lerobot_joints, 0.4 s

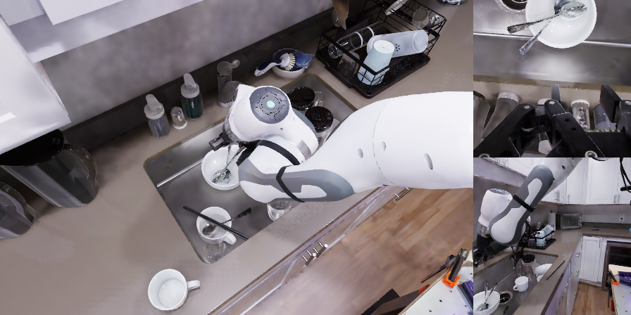R joints 36 34 -22 -109 0 168 17, 724 181 134, 49 -3 -87, -5 100 -6, 46. Camera 288 442 841, 44 -30 -85, -56 -83 0
{"j1.pos": 35.9, "j2.pos": 33.6, "j3.pos": -22.1, "j4.pos": -108.8, "j5.pos": 0.4, "j6.pos": 168.1, "j7.pos": 17.2, "grip.pos": 53}

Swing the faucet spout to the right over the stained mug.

{"j1.pos": 33.4, "j2.pos": 35.9, "j3.pos": -25.2, "j4.pos": -101.2, "j5.pos": 3.5, "j6.pos": 168.7, "j7.pos": 21.0, "grip.pos": 53}
